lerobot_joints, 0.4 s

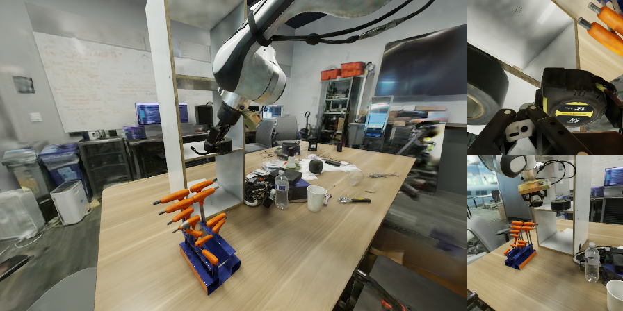R joints 13 4 -6 -121 24 154 -49, 669 100 369, 47 23 -85, -59 80 -11, 63. Camera 159 370 501, 78 -56 -28, -58 -81 -1
{"j1.pos": 13.0, "j2.pos": 4.5, "j3.pos": -5.8, "j4.pos": -120.7, "j5.pos": 23.6, "j6.pos": 154.0, "j7.pos": -49.5, "grip.pos": 71}

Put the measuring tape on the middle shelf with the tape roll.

{"j1.pos": 13.2, "j2.pos": 12.7, "j3.pos": -5.6, "j4.pos": -111.2, "j5.pos": 23.1, "j6.pos": 153.0, "j7.pos": -47.9, "grip.pos": 27}
